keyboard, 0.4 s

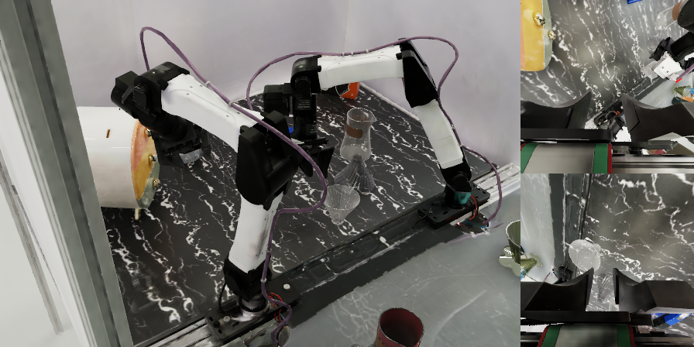R 133 816 1044, 3 89 -46, -76 32 56, 39. L -139 684 938, 25 75 62, 93 -36 7, 60. Camera 938, 0 62 79, 100 0 0

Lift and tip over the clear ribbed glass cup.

R> d1 x1
